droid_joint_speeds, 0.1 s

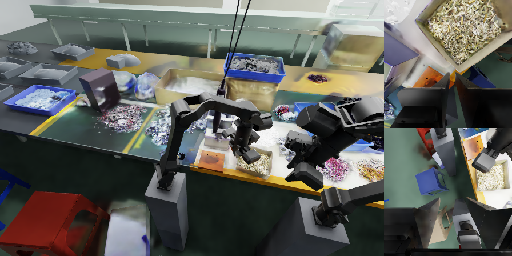R joints 87 61 77 -85 -5 15, -7 -110 248, -7 37 -93, 95 -25 -17, 53. L joints -59 105 78 -65 0 -9, 166 29 74, -2 2 -100, -76 -65 0, 10. Camera -371 100 715, 71 17 -68, 23 -97 0

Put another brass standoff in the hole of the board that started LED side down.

[0.00, 0.00, 0.00, 0.00, 0.00, 0.00, 0.39, -0.19, 0.65, 0.66, -0.06, 0.00, 0.61, 0.87]
